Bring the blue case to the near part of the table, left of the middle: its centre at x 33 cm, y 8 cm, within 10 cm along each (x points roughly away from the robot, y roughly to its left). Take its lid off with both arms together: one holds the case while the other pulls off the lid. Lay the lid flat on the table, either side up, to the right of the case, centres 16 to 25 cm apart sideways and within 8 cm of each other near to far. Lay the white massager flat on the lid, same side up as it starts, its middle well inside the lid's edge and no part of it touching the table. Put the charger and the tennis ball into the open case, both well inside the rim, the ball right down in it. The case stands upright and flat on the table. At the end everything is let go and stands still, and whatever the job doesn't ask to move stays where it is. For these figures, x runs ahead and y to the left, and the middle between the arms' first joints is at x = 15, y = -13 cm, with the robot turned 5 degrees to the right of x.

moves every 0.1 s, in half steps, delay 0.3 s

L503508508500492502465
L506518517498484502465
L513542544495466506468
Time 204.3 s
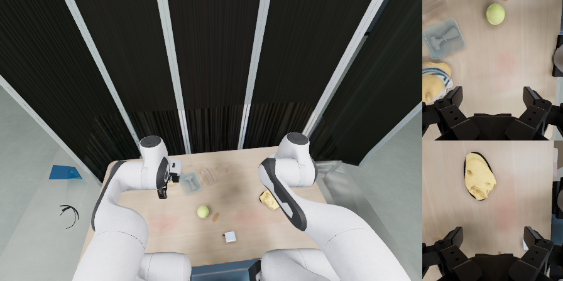C550 R574702353499600502501502400085e577618234 L449704349498600498501498400085e454617233

L519556562493450507478
L533572584489436509488
L540578593489426509500
L546580599489422511500
L548580598489422513500
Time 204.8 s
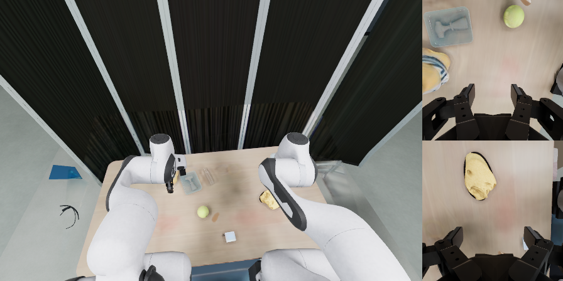C550 R574702353499600502501502400085e577618234 L451711355495600494526496403052e456613244

L546578597489424513500
L542580599489422511500
L528584600489422511500
L520584599487424511500
L509574587489434511500
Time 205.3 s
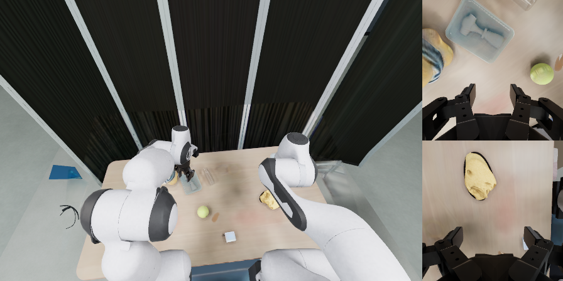C550 R574702353499600502501502400085e577618234 L464735381496598479588493452050e454614290

L502564573491444509500
L499538546495468506500
L499522528498488502500
L501506512
L502502504
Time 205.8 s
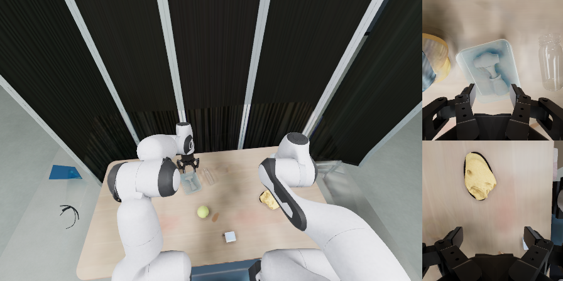C550 R574702353499600502501502400085e577618234 L467755402503595470599500511050e450629320

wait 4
L501506494
L501512488
L500528478
L501540472
L501548476
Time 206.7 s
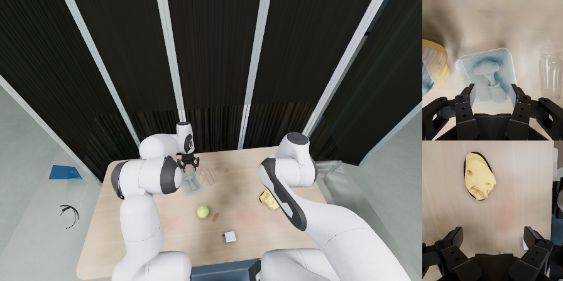C550 R574702353499600502501502400085e577618234 L467757404504595469599501514050e450632324

L499546488
L500534498
L500522500
L500512502
L498512502
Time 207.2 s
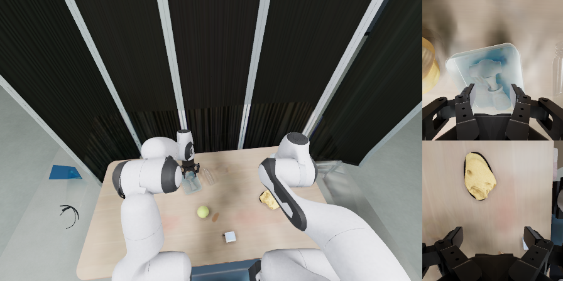C550 R574702353499600502501502400085e577618234 L467768399504595469599500514050e450634325

L498514502
L498516502
L501514492500504500500
L504514482500508500500
L505514454500518500500
L508514428500524500500
L501514416500524500500
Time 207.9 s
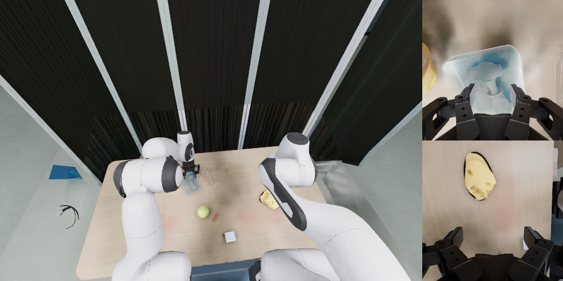C550 R574702353499600502501502400085e577618234 L467769399504595469599500513050e451634325

L494514421500524500500
L492510445500518500500
L494506463502512500500
L498502486502506500500
L499502492
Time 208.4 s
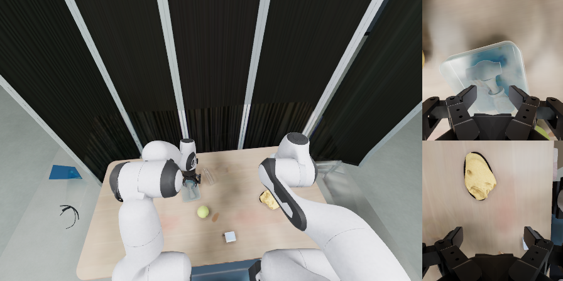C550 R574702353499600502501502400085e577618234 L467770383498595468600500493050e452628319

L500504496
L500504496
L498504496
L498504498
L500504498
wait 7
R490506497500500500465 L495500491
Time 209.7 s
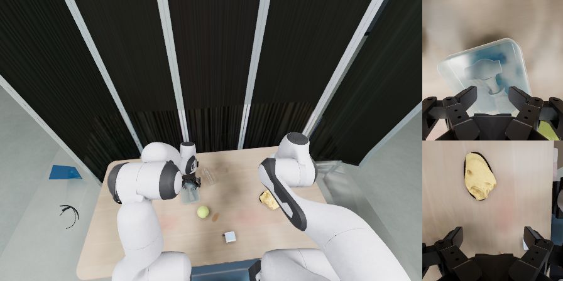C550 R574702353499600502501502400085e577618234 L467771380496595469599500489050e452627317

R480510496500500500465 L490500483498502500500
R453524489493510505468 L476498461498506500500
R435532485489520511478 L467496448498508500500
R412546480480530516489 L456494427496508502500
R398552479478536520500 L451496414494508501500
R388558474476536522500 L448496406494508501500
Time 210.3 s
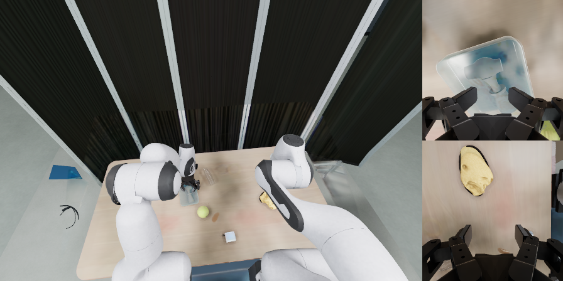C550 R568705351496600499495499400056e578618235 L464772375496594468599500487050e452625315

R390556474478536522500 L448496404496508502500
R390556474478538522500 L448496404496508502500
R388554474478538522500 L450496404496506502500
R388556472478538520500 L450496404496504502500
R388556472478538520500 L450496404496504502500
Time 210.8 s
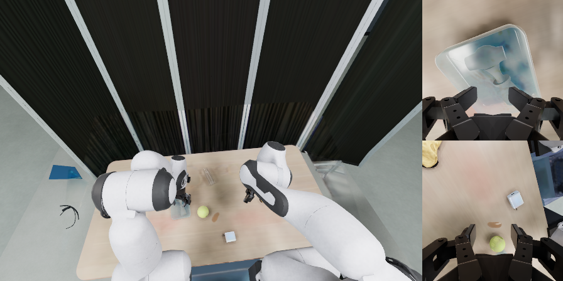C550 R542719344475595483466475410050e577613246 L452771352492592463598500480050e450619304

R388558474478538522500 L450496406496502502500
R390558474478538522500 L450498408494502501500
R390560476478538522500 L458498423
R390560476480538522500 L466498438498500500500
R389562480480538522500 L478496463
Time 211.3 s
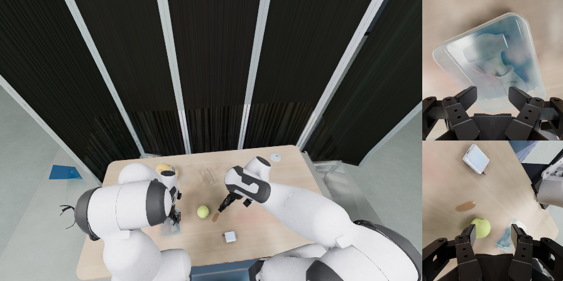C550 R513733337450583476445449435050e575610261 L439771326489590458597501476050e449614292

R389564480478538522500 L482496476
R389562482478538522500 L493498493
R391562484480538520500 L496498498
R409552486484532516500
R423544488486526515500
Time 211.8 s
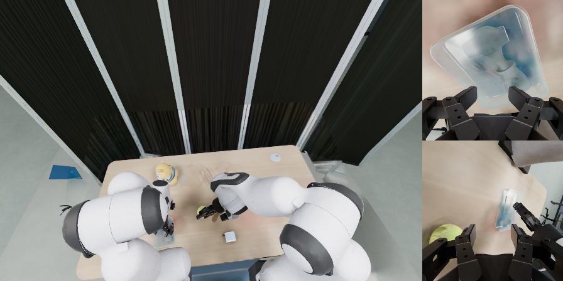C550 R485748330428567481440426470050e564612284 L433771314489589456597500476050e448612285

R452528495491518511500
R470518497495512508500
R488508499
R492502497
hold
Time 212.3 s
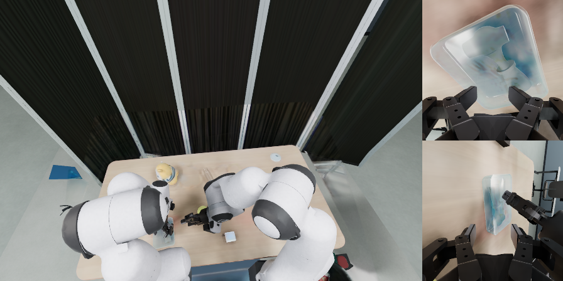C550 R467759327417555492446416494050e552620301 L433771314489589456597500476050e448612285

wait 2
L500488500
L500476500
L499470510505492490500
L498474518512484481500
R492508497500496500478 L485482525519474472500
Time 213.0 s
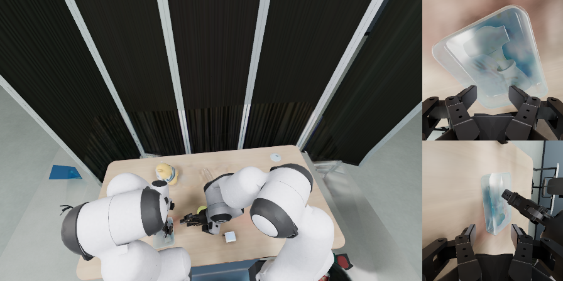C550 R465760327416554493446416496050e551621302 L433769314489589456597500476050e448611283

R485516494500492500478 L477484530523470470500
R461534488498484500481 L469488523526470467500
R443544484500478500491 L466490514524470466500
R437540483500484498500 L466496496524468466492
R443530488500492498500 L468500482526470467492
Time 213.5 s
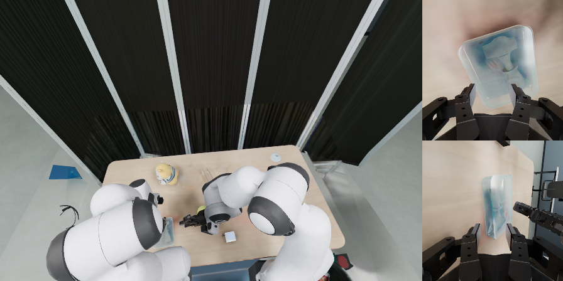C550 R463762325416554490447416493032e549623304 L429764319514594471598483495050e447610273

R463514492 L485510472526470467494
R472512495 L499518468525470469500
R490508501500502500472 L510524479519478476500
R496502502500500500472 L511526491514484481500
R500498500500500500476 L510526505507492491500
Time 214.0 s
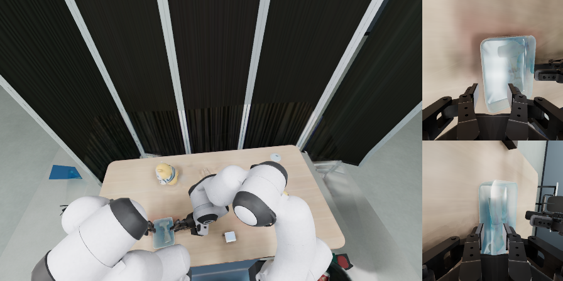C550 R450770322418554481447416488028e540631311 L422764316546589500588454515042e441611271

R500496500500500500486 L505526509
R502500498500500500491 L505514507
R500500500500500500491 L501504506
R500498500500500500491
R500498500
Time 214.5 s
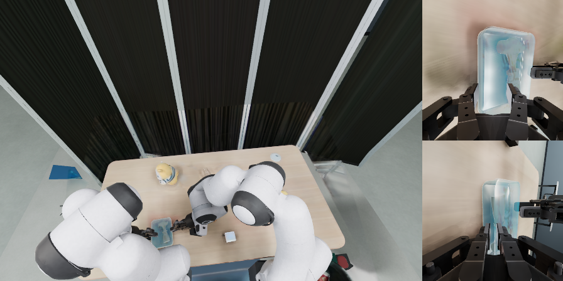C550 R449771322418554482447416488009e539632312 L424770313555583512580444519041e436613281

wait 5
R500500500501500492491 L508500503
R500500500504500484491 L516500504
R500500498504500478491 L518500502
R496502496504500480491 L520500502
R496504496501498486491 L520498502
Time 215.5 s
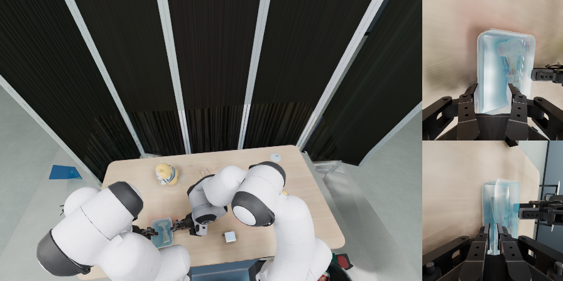C550 R449770322420557482445418488009e539631311 L425771314555583513580444519041e436613282

R494504495501498490490 L520498502
R492500495493498493490 L518498500
R492496495487500495490 L516498500
R490492495482498496490 L516498500
R491490493480500498490 L516500500
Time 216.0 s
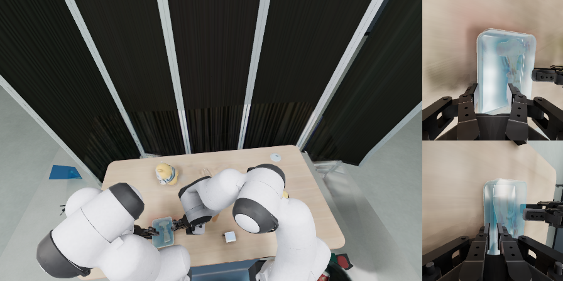C550 R450770323428568484434426486010e539629307 L426771314554583513581445519041e437612281

R491488493478500498490 L514500500
R493490491480498498490 L512500501
R493480491486498499490 L496500500
R493472491494498501490 L483502494
R493476491 L485504494
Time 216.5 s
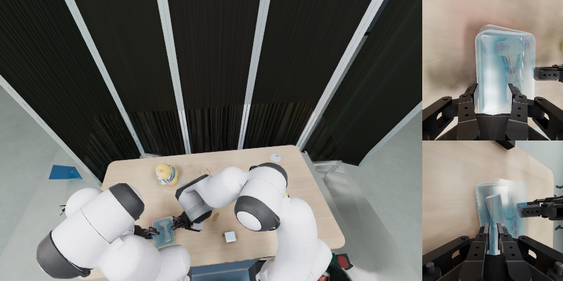C550 R449768323431568475431428496010e540629308 L427770314554583513581444519041e437612281

R498490496 L490506495
R504504502 L498506496
R502504502 L498506496
R502504502 L498506496
R502504502 L498506496
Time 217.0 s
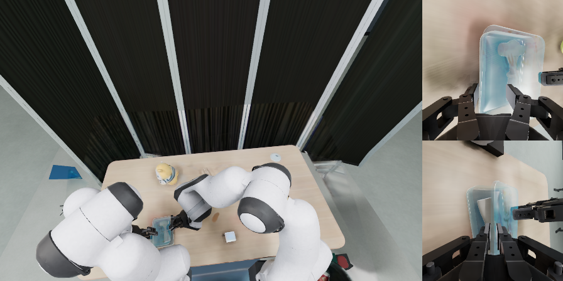C550 R448764322431567472431428498009e542627306 L425770314556582514580443519041e436613282

L496504496
L496504496
L498504496
L498504496
L498504496
L498504496
L498504496
R504498500502498504491 L489498493
R506496501503496508491 L479492492
R510488499508488523491 L474482495489504507500
R514482498513482532491 L481472504480506514500
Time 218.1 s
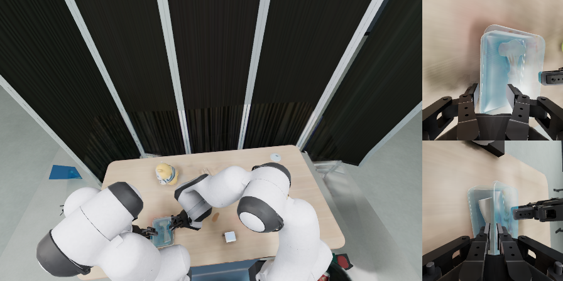C550 R448764322431567471431428498009e542627307 L425770314555582513580443519041e436612281

R523480492512480534491 L508466523469508523500
R533482491513482530491 L525470527463508526500
R564486485508486519491 L540478524461510528500
R592490482503492508492 L540482524461510528500
R617492476500492502492 L540484522461508528500
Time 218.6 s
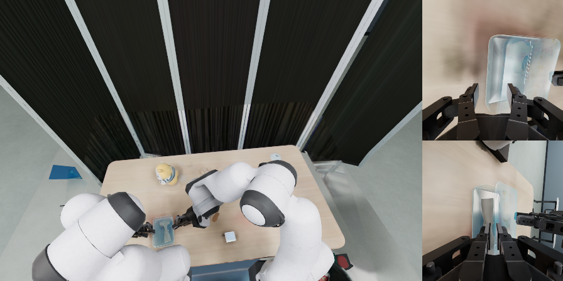C550 R453762323422554468448416484008e546627310 L422765316545589497587457523041e440611274

R619490477500492502492 L538484524461508528500
R608508483502492502492 L530486521465508524500
R596522488502494502492 L524488519470508521500
R573538492 L513490511480504514500
R561546494502498500492 L507492507489502509500
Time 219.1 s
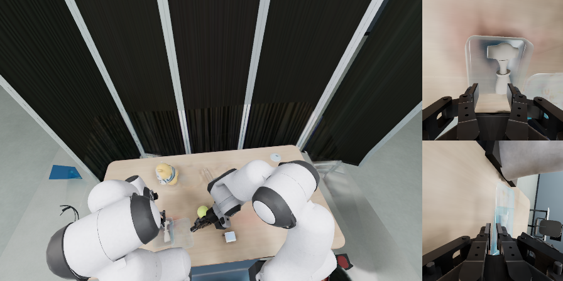C550 R480762319422551463453414479008e556622308 L433761322520591463596488525041e446610277

R532538497 L500494500
R513526495 L498496498
R494504495502498502514
R490494497502498502509
R506492501502498500509
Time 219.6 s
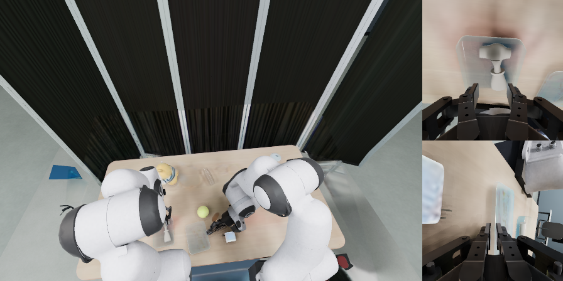C550 R497772318423552463453415479008e559625314 L436760325511587451598500522041e448611283

R520494504
R518496502
R504494500
R492494495
R492496495
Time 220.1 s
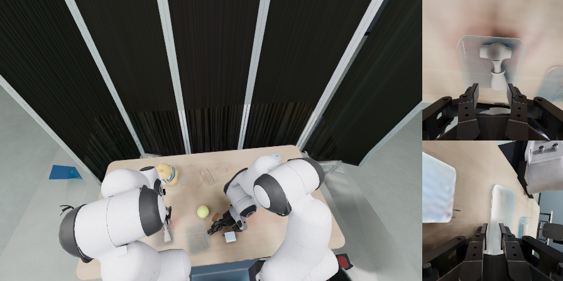C550 R500772319424553463452415478017e560625315 L436760325511587451598500522041e448611283

R494496497
R494496497
R494496499
R496498500
hold
hold
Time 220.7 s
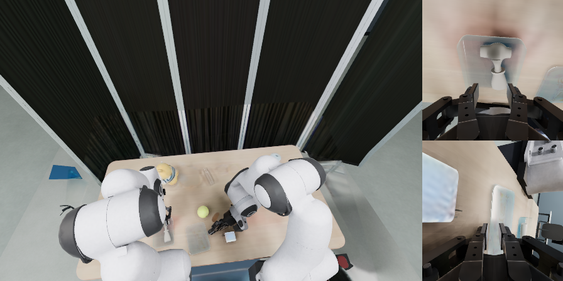C550 R500771319424552462453415477017e560625315 L436760324511587451598500522041e448611283

hold
L500508504500496500500
L501516506500494500500
L505538511500486500500
L507556513500480500500
L506558501500488498500
L505548488
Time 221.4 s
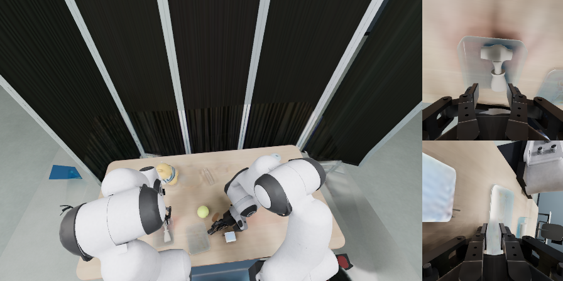C550 R499771319423552462453415477017e560625314 L436762325512587451597501526041e447612285

L505530487
L507522491
L504512496500500500460
L502504500500500500460
L502500502500500500462
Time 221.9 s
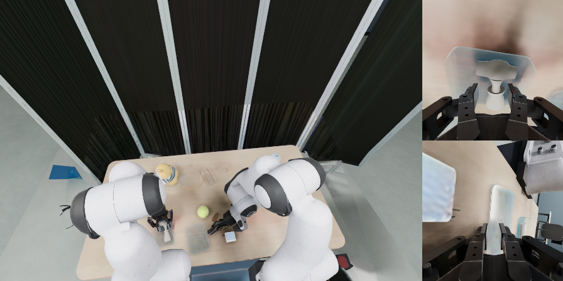C550 R499771319423552462453415477017e560625314 L437772323516586452595501532041e445615296

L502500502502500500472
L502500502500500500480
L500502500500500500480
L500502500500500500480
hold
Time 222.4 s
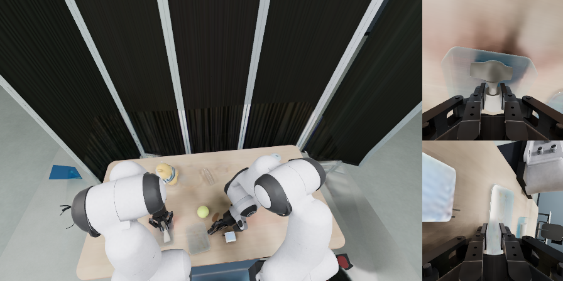C550 R499771319423552462453415477017e560625314 L437773323516586452595501532020e445616297

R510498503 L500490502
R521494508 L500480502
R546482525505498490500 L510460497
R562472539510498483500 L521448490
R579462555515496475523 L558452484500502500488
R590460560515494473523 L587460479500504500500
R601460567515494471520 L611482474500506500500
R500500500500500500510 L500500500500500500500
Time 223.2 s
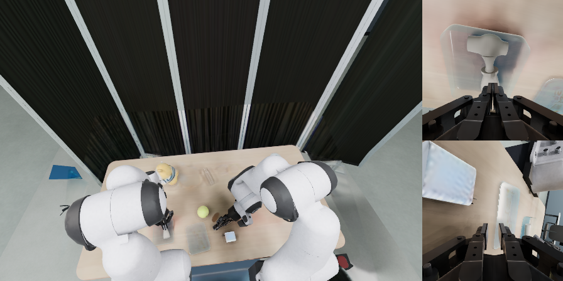C550 R509768325428560465447420472018e564620308 L440765322516587452595501532002e447613289

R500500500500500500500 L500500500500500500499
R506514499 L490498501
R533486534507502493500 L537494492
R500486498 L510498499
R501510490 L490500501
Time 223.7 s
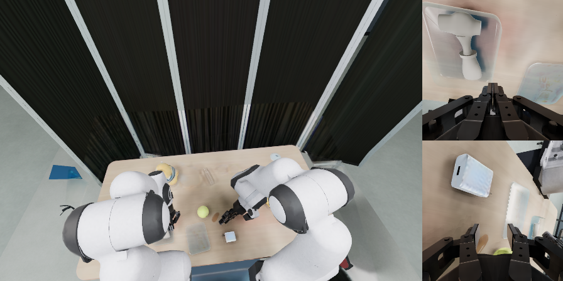C550 R519764332437570468439429465040e567616300 L450762320515586452595500530002e450611281

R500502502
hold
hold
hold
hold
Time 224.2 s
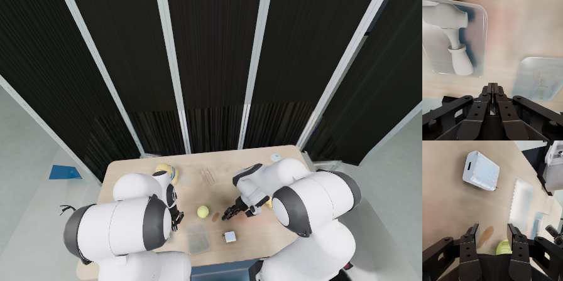C550 R520763334437571469438430465039e569615298 L453762320514587452596501529002e451611280

hold
L491498505500500500540
L487498511500500500540
L467496523500500500540
L457496530500500500531
L440506532500500500522
L435516529500502500512
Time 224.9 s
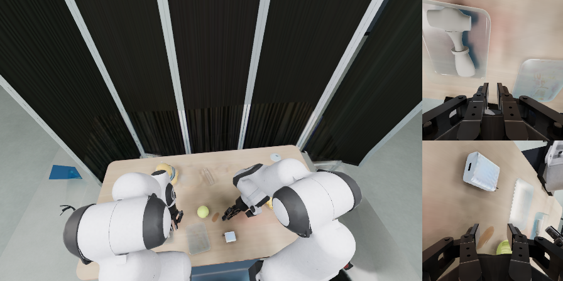C550 R521763334437571469438430465039e569615298 L451761321514587452596501529019e451611281

L452534513
L474542499
L500542486
L504540482
L506528485
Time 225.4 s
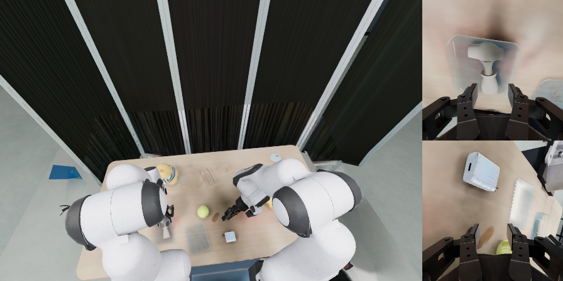C550 R521763334437571469438430465039e569615298 L438765327514587452596501529045e447613290

L505522488
L504508498502500498460
L504502502502500498460
L504498502500500500460
L502498500500500500469
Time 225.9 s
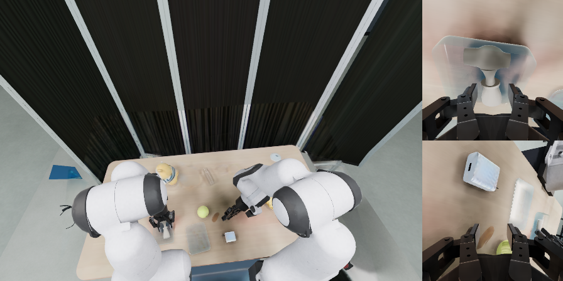C550 R521763334437571469438430465039e569615298 L439773323513587452596501529043e445615296

L502498500500500500476
L500498500500500500476
L500498500500500500476
R509498507500498496500 L500490500
R517494512503498494500 L500480500
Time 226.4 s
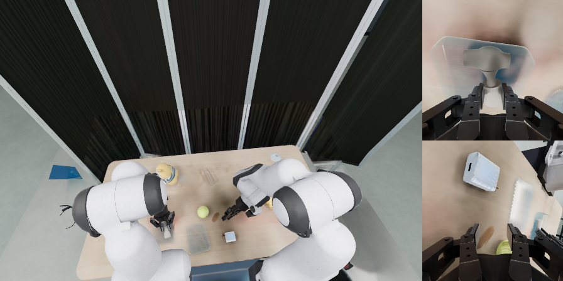C550 R521763334437571469438430465039e569615297 L439773323514587452596501529024e446615296

R539482528507498489500 L510464497
R554476536510498485500 L521454492
R579466551512496479500 L554456484
R591462556513496475500 L581466478
R600460563515496471500 L607482475
R596460561515494473500 L613488476
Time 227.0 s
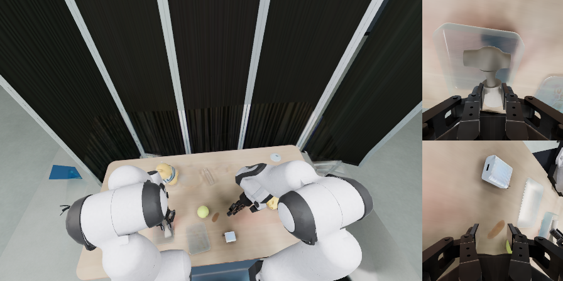C550 R530759341445579472432438459039e572613292 L442766322514587452596501529024e448613288

R596462561515494473500 L611506474500502498490
R598462563513496471500 L608520469
R600460563515496471500 L589526473
R596458561515494471500 L575520478
R596460559515494473500 L545508489
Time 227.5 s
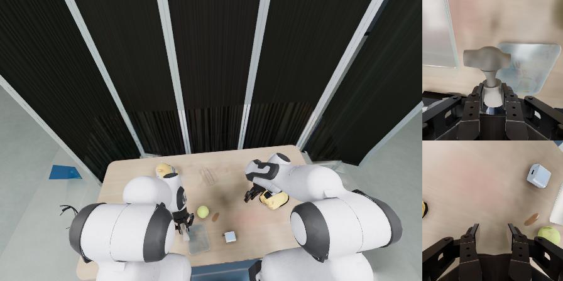C550 R556749357467593483422463449039e576610281 L469762316514586452596500527024e455610278

R596460559513494473500 L529506491
R581468551513496477500 L510504497
R568474541510498481500 L504504498
R542486525507498487500
R526490517503498492500
